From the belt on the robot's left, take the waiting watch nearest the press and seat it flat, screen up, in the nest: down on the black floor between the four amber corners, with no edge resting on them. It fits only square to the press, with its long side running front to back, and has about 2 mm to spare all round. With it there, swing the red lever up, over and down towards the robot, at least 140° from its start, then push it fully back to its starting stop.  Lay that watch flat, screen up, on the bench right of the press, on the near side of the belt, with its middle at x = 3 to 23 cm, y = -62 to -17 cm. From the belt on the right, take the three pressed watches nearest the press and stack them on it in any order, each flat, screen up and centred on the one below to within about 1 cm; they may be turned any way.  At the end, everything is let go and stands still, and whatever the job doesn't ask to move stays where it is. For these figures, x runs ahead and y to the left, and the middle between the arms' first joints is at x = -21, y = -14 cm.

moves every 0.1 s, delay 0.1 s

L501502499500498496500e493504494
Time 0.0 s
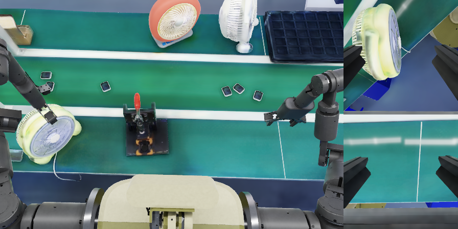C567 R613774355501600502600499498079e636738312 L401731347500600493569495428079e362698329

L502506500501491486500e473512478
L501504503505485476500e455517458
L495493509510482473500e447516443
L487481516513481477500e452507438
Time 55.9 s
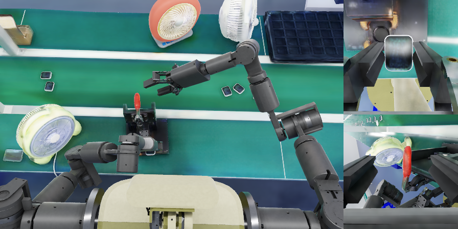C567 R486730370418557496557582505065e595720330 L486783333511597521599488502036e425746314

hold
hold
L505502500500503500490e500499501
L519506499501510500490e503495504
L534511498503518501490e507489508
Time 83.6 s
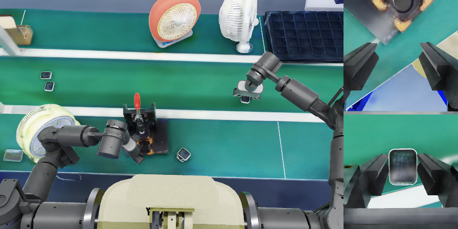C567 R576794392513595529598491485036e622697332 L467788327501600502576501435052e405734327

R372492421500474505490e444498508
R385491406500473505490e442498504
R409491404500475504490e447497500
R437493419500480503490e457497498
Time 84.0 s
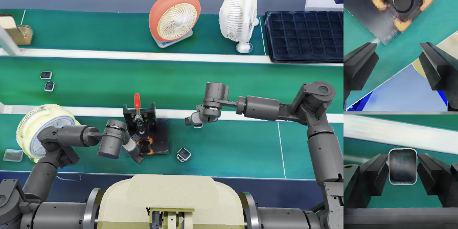C567 R529791360496595530598499518036e603696335 L467788327501600502576501435052e405734327

R466496450500488502490e474498497
R489498482500496501490e491499499
R498499497
hold
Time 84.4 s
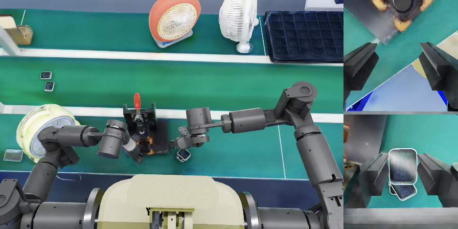C567 R516789342489595529594501533036e593696335 L467788327501600502576501435052e405734327

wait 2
R504508491e500508499
R509522473e500523498
R509524469e499525497
R503512484e499513498
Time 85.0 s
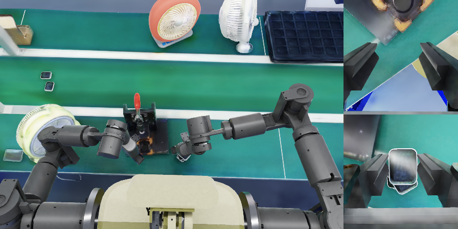C567 R519796334489595529595501532036e593700334 L467788327501600502576501435052e405734327

R500502497
hold
hold
hold
R500500500500499500521
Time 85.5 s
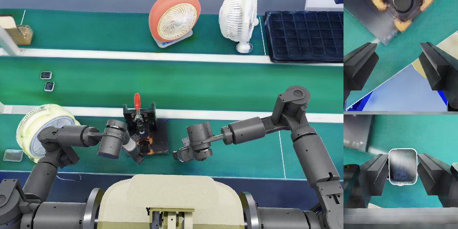C567 R520797333490595529595501532036e593703334 L467788327501600502576501435052e405734327

R500500500500499500521
R500500500500500500517
R500500500500500500505
hold
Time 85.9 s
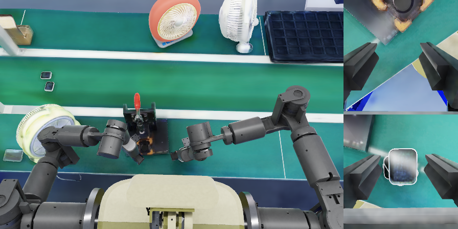C567 R520797333490595529594500533055e593702334 L467788327501600502576501435052e405734327

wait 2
R503484501
R507467502
R510468504
R513474506
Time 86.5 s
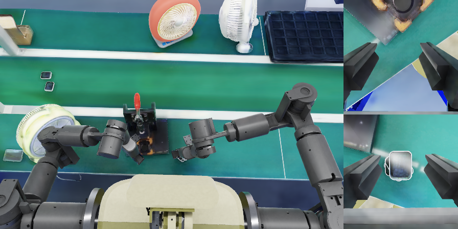C567 R521788333489595529594501533055e595698335 L467788327501600502576501435052e405734327

R514476506
R513476505
R507486503
R502497501
